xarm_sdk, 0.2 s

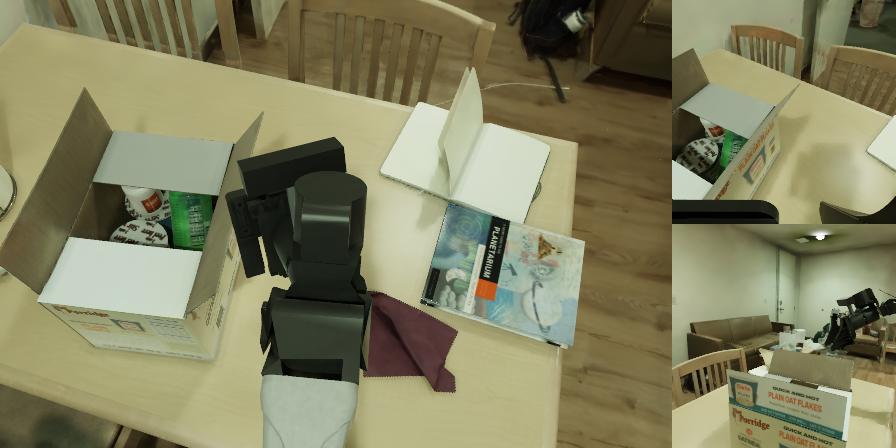R 431 142 290, 71 55 -44, 59 -81 -5, 71. Camera 145 0 814, 50 14 -85, 27 -96 0
arm.set_servo_cartesian([430.8, 142.0, 290.0, -173.2, -63.8, 29.9])
arm.set_gripper_position(810)

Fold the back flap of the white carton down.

arm.set_servo_cartesian([430.1, 136.8, 268.2, -178.9, -67.3, 37.8])
arm.set_gripper_position(814)
